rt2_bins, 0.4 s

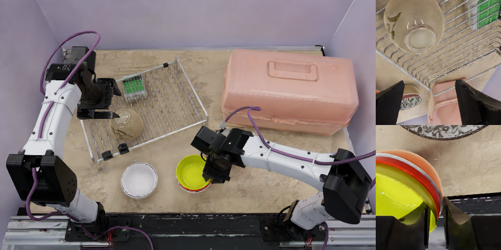R 140 -48 95, 18 12 -98, -29 -94 -17, 15. L 342 248 205, 28 -4 -96, 96 -1 28, 70. Camera -148 5 966, 48 2 -88, 0 -100 -2

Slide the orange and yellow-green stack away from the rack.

0 110 100 141 127 132 136 255 128 128 128 127 129 128 52
